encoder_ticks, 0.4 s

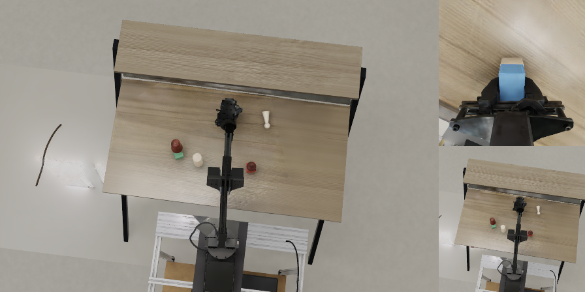R joints 1 34 -13 -1 69 -32, 413 2 47, -1 -1 -100, -52 85 0, 27. Camera -116 0 2019, 22 1 -98, 6 -100 0
2064,2438,1898,2035,2832,1682,27

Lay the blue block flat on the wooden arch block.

2064,2437,1901,2035,2829,1675,50
